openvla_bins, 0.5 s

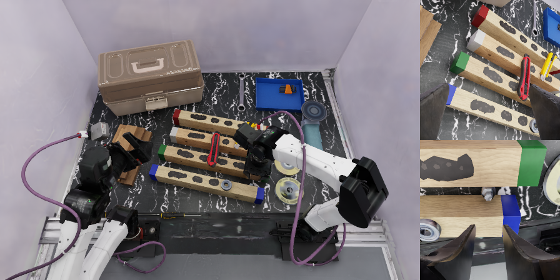R 157 123 899, 7 32 94, 97 19 -14, 32. L -223 26 794, 16 -61 78, 85 -32 -43, 91. Camera 947, -2 -51 -86

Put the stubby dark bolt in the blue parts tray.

122 139 157 135 122 129 90 128 128 128 128 128 128 255
